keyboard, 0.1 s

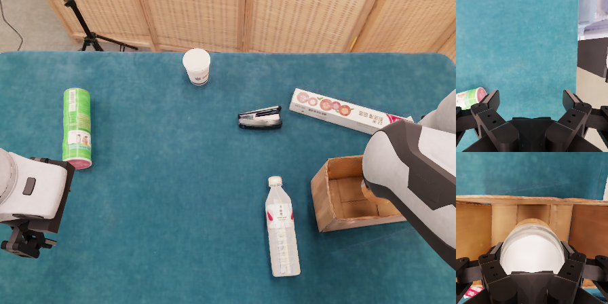R 318 649 202, -1 100 -2, -99 -1 -15, 68. L -294 569 118, 0 100 0, -9 0 -100, 85. Camera 819, 0 93 38, 100 1 0

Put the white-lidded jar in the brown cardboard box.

R> f15 x18 L> x1
